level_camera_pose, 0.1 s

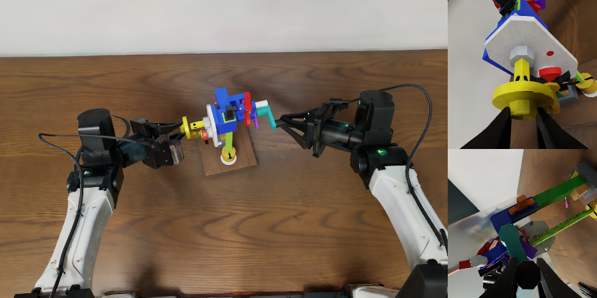R 140 683 341, -83 35 44, 12 87 -47, 16. L -98 689 324, 76 34 55, 18 71 -69, 20. Camera 932, 0 93 38, 100 0 0
R535671335417535544512587453016 L475672331576534555518571431020

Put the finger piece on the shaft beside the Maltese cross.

R535671335417535544512587453000 L476672331576534555518571432000
